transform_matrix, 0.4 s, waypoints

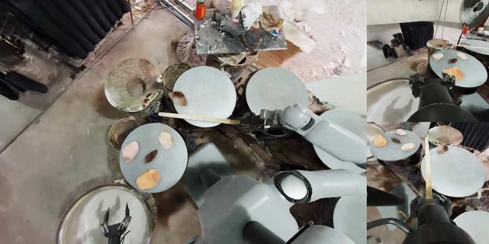R 274 -305 856, 33 35 -88, 73 -69 0, 26. L 299 449 905, 75 -30 -59, -37 -93 0, 88. Camera 351 14 1675, 12 -10 -99, -59 -81 0
right matrix: 0.603 0.726 0.330 0.274 0.635 -0.687 0.353 -0.305 0.483 -0.004 -0.875 0.856; gripper: 0.026
left matrix: 0.554 -0.367 0.748 0.299 -0.215 -0.930 -0.297 0.449 0.804 0.004 -0.594 0.905; gripper: 0.088

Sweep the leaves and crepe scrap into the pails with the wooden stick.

right matrix: 0.603 0.726 0.331 0.271 0.634 -0.688 0.355 -0.303 0.485 -0.004 -0.875 0.856; gripper: 0.000
